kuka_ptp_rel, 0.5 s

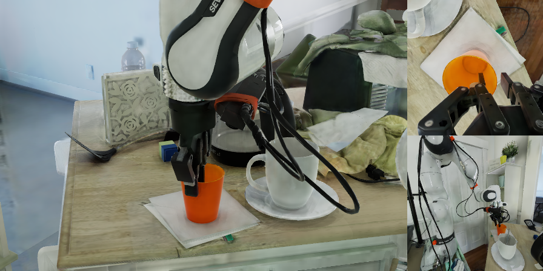R joints -17 -8 0 -154 -10 150 -17, 401 -139 83, 3 -12 -99, -14 98 -12, 30. Camera 34 573 498, 41 -83 -38, -90 -44 0

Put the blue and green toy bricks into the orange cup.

PTP_REL {A1 -2.73, A2 2.74, A3 -0.56, A4 9.70, A5 0.86, A6 -6.65, A7 9.08}
GRIP(49.8)
